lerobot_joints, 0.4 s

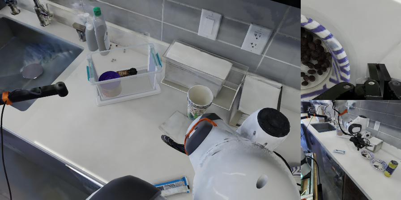R joints -8 14 14 -134 4 154 -37, 546 63 65, 11 9 -99, -61 79 1, 6. Camera 156 31 851, 40 40 -83, 71 -71 0
{"j1.pos": -8.4, "j2.pos": 13.8, "j3.pos": 13.8, "j4.pos": -133.8, "j5.pos": 4.5, "j6.pos": 154.4, "j7.pos": -36.9, "grip.pos": 7}

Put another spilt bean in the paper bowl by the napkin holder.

{"j1.pos": -8.4, "j2.pos": 19.7, "j3.pos": 8.9, "j4.pos": -121.3, "j5.pos": 0.2, "j6.pos": 146.1, "j7.pos": -30.8, "grip.pos": 0}
